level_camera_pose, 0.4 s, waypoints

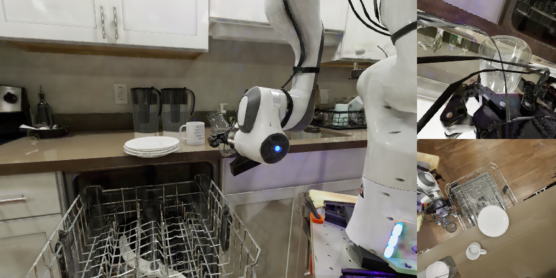R 51 139 773, -28 8 96, -90 33 -29, 73. Camera 224, 0 21 98, 100 0 0
R513535443472508596410533471073

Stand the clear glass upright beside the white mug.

R514523462478482596403518482034
